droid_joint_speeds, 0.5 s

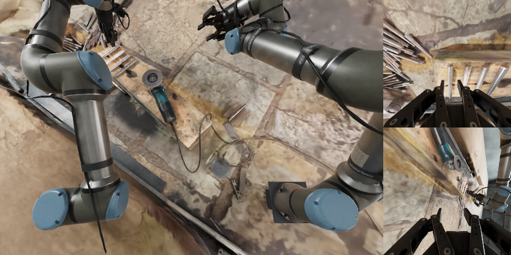R joints -65 -125 -82 -28 127 -133, 703 -57 342, 12 76 -64, 10 64 77, 60. L joints -83 -155 -26 -102 105 47, 821 453 184, -23 20 -95, -67 -74 1, 38. Camera 76 -5 873, 33 0 -94, 0 -100 0

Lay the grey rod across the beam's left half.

[0.00, 0.00, 0.00, 0.00, 0.00, 0.00, 0.31, 0.05, 0.30, -0.42, 0.24, -0.11, 0.08, 0.57]
